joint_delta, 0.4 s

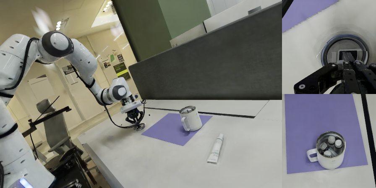R joints 14 50 7 -106 -11 155 -37, 573 217 20, -1 0 -100, -89 45 1, 3. Camera 180 -693 407, 48 86 -19, 77 -51 -39

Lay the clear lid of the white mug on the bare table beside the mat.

R513495495476496522517497
